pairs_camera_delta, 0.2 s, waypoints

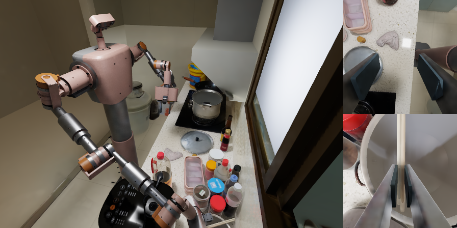R 137 477 699, 39 70 60, 22 56 -80, 8. L -40 -18 1095, -7 96 25, -98 -12 17, 50. Camera 907, 0 -83 -56

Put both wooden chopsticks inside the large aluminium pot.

R: position x=-1 y=-9 z=-6 grip=-8 | L: position x=+0 y=+0 z=+0 rotation rx=-0.1 ry=+0.1 rz=-0.1 grip=+1
